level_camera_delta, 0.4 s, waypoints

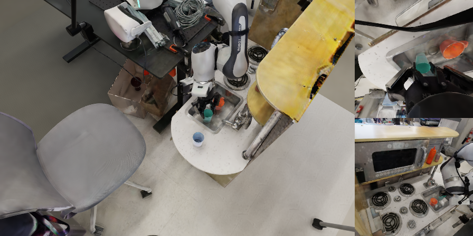R 143 943 504, 15 94 -31, 90 0 44, 49. Camera 934, 0 89 45, 100 0 0

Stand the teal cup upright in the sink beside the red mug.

R499502501500500500521
